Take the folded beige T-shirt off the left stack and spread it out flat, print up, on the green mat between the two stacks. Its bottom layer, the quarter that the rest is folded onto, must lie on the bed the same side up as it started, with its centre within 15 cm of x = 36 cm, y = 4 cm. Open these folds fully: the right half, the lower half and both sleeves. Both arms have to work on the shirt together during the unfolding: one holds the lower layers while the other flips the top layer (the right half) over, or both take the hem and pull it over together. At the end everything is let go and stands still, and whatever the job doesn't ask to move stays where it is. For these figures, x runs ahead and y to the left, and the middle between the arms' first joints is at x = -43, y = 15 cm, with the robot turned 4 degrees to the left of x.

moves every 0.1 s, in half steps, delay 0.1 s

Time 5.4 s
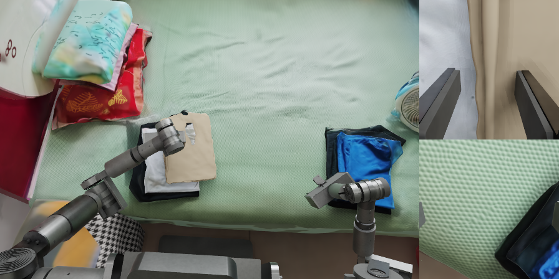C564 R605778331503595532581479554080e630763260 L454779373485597517598513514032e405738321

L500500500500500500468
L500500500500500500488
L500500500500500500495
hold
hold
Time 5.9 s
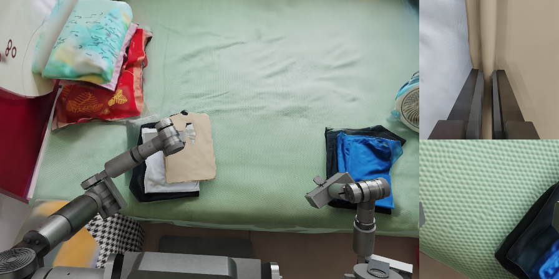C564 R605778331503595532581479554080e630763260 L454779373485597517598513514004e405738321

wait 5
L500488500
L500476500
L500482502
L512488499
L522490497498500500497
L528488497
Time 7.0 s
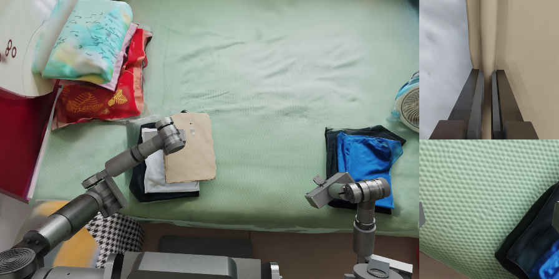C564 R605778331503595532581479554080e630763260 L455776372485598516598513514004e407737322

L518490497
L520496497500504498497
L526500495498504498497
L528500493498504498497
L530500495498504498497
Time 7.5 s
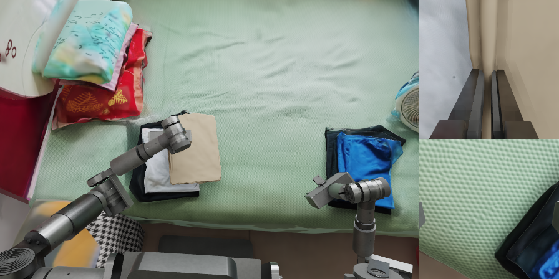C564 R605778331503595532581479554080e630763260 L461775371486598515598513512004e411735322

L528500495498504498497
L530500495498504498497
L520500497
L520500497498502498497e504486508
L524500495e506484508
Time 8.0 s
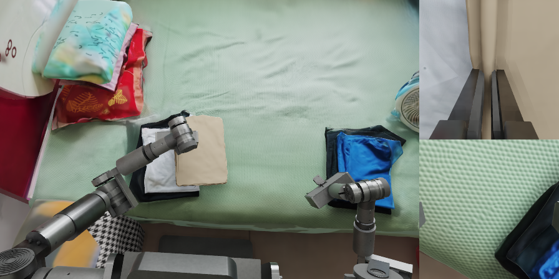C564 R605778331503595532581479554080e630763260 L468775369488598513599511509004e416734322

L524498497498502500497
L528500495498504498497
L530500495498504498497
L528502495498504498497
L520500497
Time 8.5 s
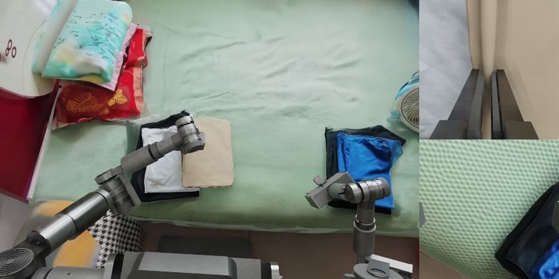C564 R605778331503595532581479554080e630763260 L475776368490599511599510506004e419731323

L518502495498502498497
L524504495496504498497
L528504495
L528504495498504498497
L528504493498506496496e508486506
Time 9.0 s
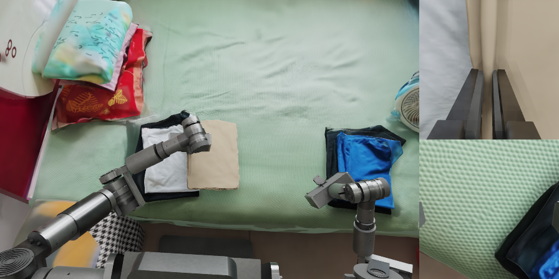C564 R605778331503595532581479554080e630763260 L481777367491599509600508503005e423729323

L524504495e506486506
L520504497498502500496
L524506495496504498496
L528504495496504498496
L528504495498504498496
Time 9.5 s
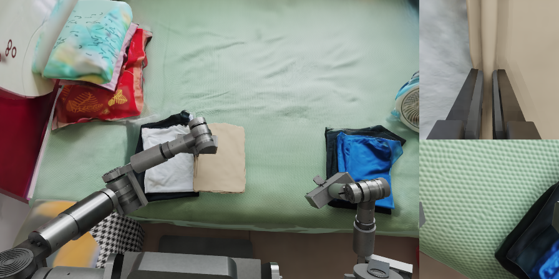C564 R605778331503595532581479554080e630763260 L487778365494600507600507498005e426727323

L528504493498504498497
L522504493498502498497
L522508493498502498497
L522514491498504498497
L521516489498504498497
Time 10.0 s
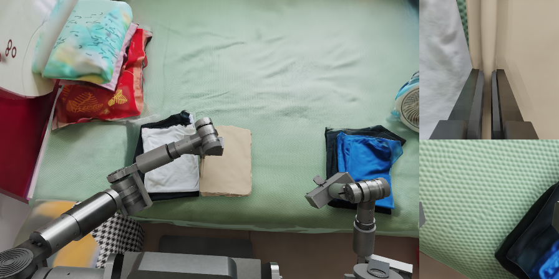C564 R605778331503595532581479554080e630763260 L494780364496600505600504496004e430725322

L521516489498504498497
L521516489496504498497e510492500
L516510493e506492502
L514512493
L520514491498502498497
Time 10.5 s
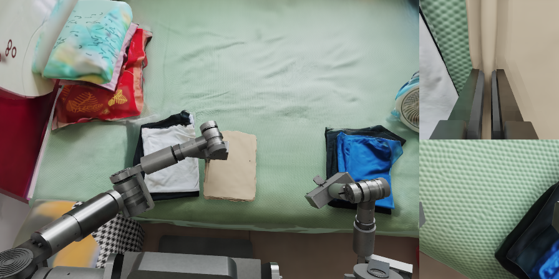C564 R605778331503595532581479554080e630763260 L499784361497600502600503493004e433725322

L520514491
L518512493500504500497
L516512493500504500497
L514512495498502498497
L506506500
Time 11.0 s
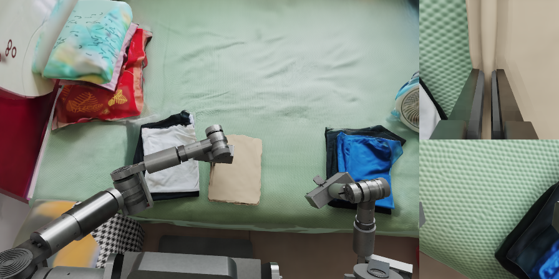C564 R605778331503595532581479554080e630763260 L504788359499600501599501490004e434722323

L504506500
L506512496
L504512496
L506512496
L504512498500502500497
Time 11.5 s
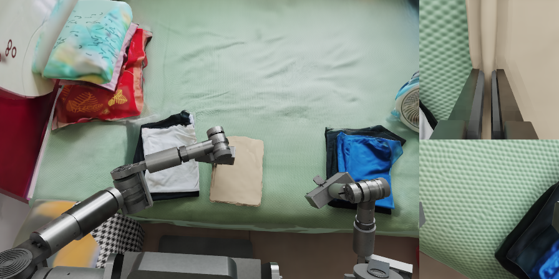C564 R605778331503595532581479554080e630763260 L506791358500600500599500489004e435721323

L502510498
L504508498
L504508498
L502506500
L502506500
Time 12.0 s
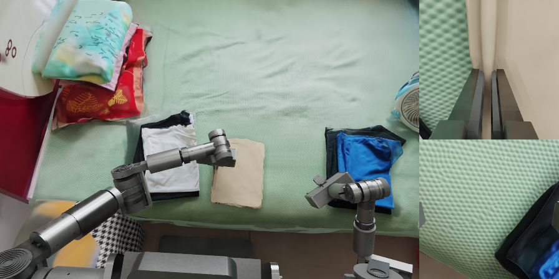C564 R605778331503595532581479554080e630763260 L507793357500600500599500489004e435720323

L502506500
L500504500
L500504500
L500506500
L500506500
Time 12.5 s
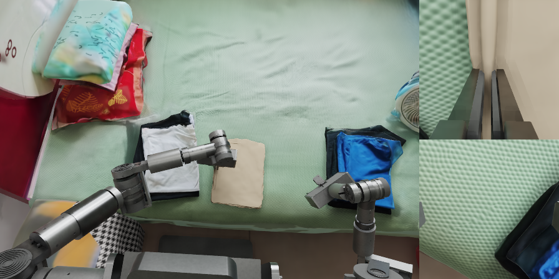C564 R605778331503595532581479554080e630763260 L507795357500600501599500489004e435719323

L500504500
L500504500
L500504500
L500504500
L500506500
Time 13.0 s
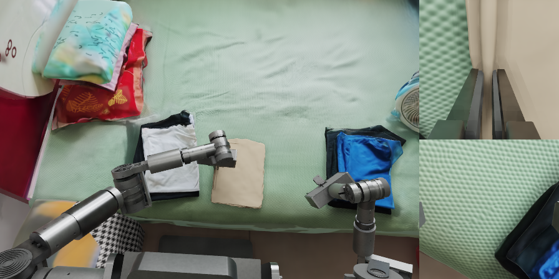C564 R605778331503595532581479554080e630763260 L508795357500600501599500489005e435720323

L500506498
L500506498
L500504500
hold
hold
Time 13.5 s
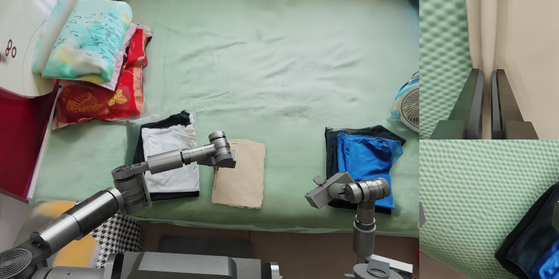C564 R605778331503595532581479554080e630763260 L508797357500600501599500489004e435720323

hold
hold
L500500500498502500521
L500500500498502500521
L500500502500500500508
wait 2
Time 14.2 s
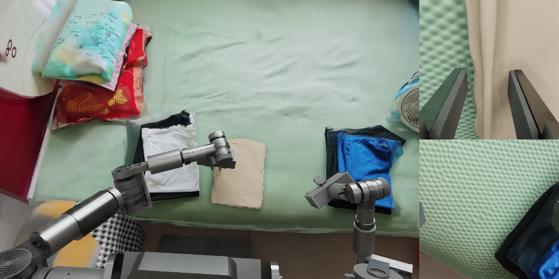C564 R605778331503595532581479554080e630763260 L507797357500600500599500488024e435720323

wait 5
L500488500
L500476500
L500472502
L500480502
L500478502
L498472500
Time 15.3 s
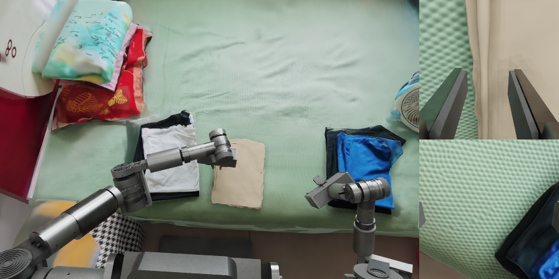C564 R605778331503595532581479554080e630763260 L508792357500600500599499487024e435718324

L500470500
L498472502
L498472502
L498472502e504500498
L498474502e506502496
